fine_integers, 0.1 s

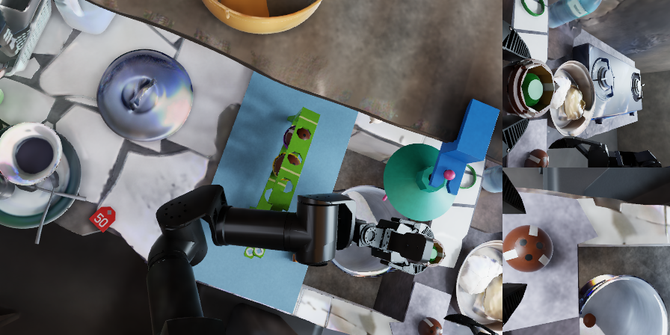R 177 -371 239, 1 50 -87, 100 -2 0, 72. L 341 -198 383, 10 -88 -47, -99 -7 -9, 60. Camera 217 299 1380, 16 -7 -98, 33 -94 12
17743,-37104,23895,-19491,-19100,-5180,7169,34088,-19776,38265,16071,-15767,10498,5971

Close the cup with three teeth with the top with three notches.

17811,-36685,23723,-19526,-19102,-5212,7156,34096,-19762,38279,16064,-15762,10510,1870
